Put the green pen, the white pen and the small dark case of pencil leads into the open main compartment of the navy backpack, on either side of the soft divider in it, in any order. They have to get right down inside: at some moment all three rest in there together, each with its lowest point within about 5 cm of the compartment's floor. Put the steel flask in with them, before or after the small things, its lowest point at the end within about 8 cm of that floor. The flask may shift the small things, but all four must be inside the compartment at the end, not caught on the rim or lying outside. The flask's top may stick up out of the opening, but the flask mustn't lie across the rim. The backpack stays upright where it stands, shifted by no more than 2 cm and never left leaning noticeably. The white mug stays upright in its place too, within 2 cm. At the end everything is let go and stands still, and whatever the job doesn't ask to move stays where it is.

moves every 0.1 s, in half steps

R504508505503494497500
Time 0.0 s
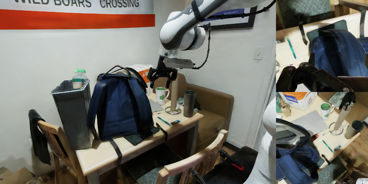C520 R521561428480597512408485465089e599461327

R507514510504490493500
R513528521509478487500
R517540530513470481500
R523556543515458473500
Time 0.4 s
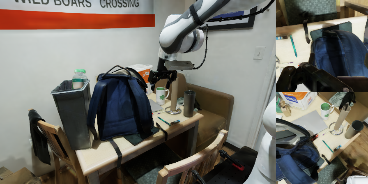C520 R523565430485598514411493456089e598461329

R530568552516450468500
R535580563516440462500
R535586571517434458500
R535588577514430456500
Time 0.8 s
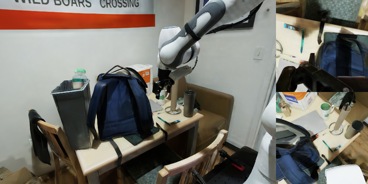C520 R528575435498598519425511435089e593462336

R534588580510426455500
R532590582505426455460
R531590585503424453460
R531592585499424452460
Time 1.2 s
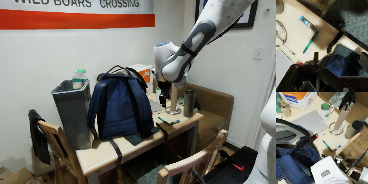C520 R536591445515595526464530412072e586465350

R532594587497424453465
R534594588493426454474
R535596590491426455483
R534592588489428455492
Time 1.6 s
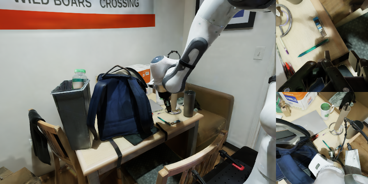C520 R542605455528591530506530405040e579471363

R531588585487430456500
R527582579486436460500
R526576576487442462500
R526570567489452468500
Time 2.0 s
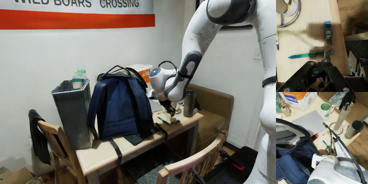C520 R547617462535588533538519409040e574478374

R524568562490460472500
R519558551494472479500
R514550542496480487500
R508530533498488492500
